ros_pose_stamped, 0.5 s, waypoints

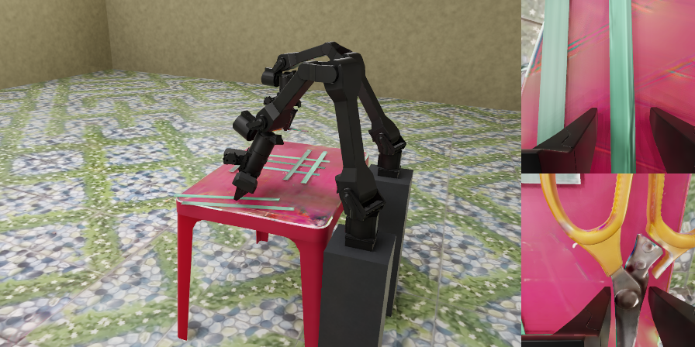R 401 -364 77, 0 -1 -100, 4 -100 1, 21. L 364 129 15, 41 13 -90, 30 -96 0, 35. Camera -128 1111 518, 37 -85 -37, -92 -40 0
right_pose: {position: {x: 0.4006, y: -0.3640, z: 0.0767}, orientation: {x: 1.000, y: 0.022, z: -0.001, w: 0.003}}
right_gripper: {position: 0.0212}
left_pose: {position: {x: 0.3637, y: 0.1293, z: 0.0149}, orientation: {x: -0.964, y: -0.145, z: -0.220, w: 0.035}}
left_gripper: {position: 0.0355}

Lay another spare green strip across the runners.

right_pose: {position: {x: 0.4007, y: -0.3640, z: 0.0767}, orientation: {x: 1.000, y: 0.022, z: -0.001, w: 0.002}}
right_gripper: {position: 0.0000}
left_pose: {position: {x: 0.3636, y: 0.1289, z: 0.0157}, orientation: {x: -0.964, y: -0.145, z: -0.220, w: 0.034}}
left_gripper: {position: 0.0000}
